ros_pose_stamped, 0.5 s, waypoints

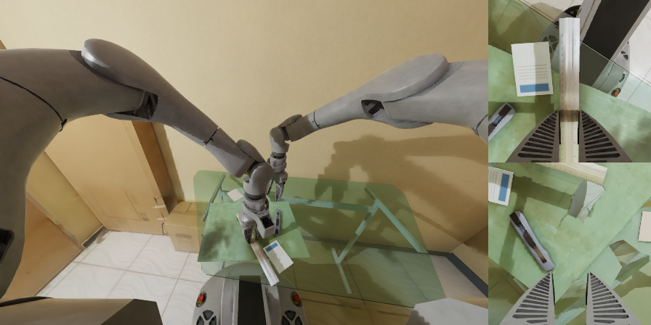R 423 -122 83, 2 0 -100, 74 67 2, 54. L 214 -12 50, 0 0 -100, -42 91 0, 29. Base. Camera -119 24 602, 86 0 -51, 0 -100 0
right_pose: {position: {x: 0.4230, y: -0.1224, z: 0.0830}, orientation: {x: 0.403, y: 0.915, z: 0.004, w: 0.011}}
right_gripper: {position: 0.0545}
left_pose: {position: {x: 0.2143, y: -0.0118, z: 0.0501}, orientation: {x: -0.214, y: 0.977, z: -0.002, w: 0.001}}
left_gripper: {position: 0.0292}
base: {forward: 0.0000, left: 0.0000, turn_left: 0.000}

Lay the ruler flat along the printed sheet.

right_pose: {position: {x: 0.4230, y: -0.1244, z: 0.0830}, orientation: {x: 0.376, y: 0.926, z: 0.000, w: 0.022}}
right_gripper: {position: 0.0538}
left_pose: {position: {x: 0.1944, y: -0.0718, z: 0.0501}, orientation: {x: -0.214, y: 0.977, z: -0.002, w: 0.001}}
left_gripper: {position: 0.0249}
base: {forward: -0.0002, left: 0.0001, turn_left: 0.000}
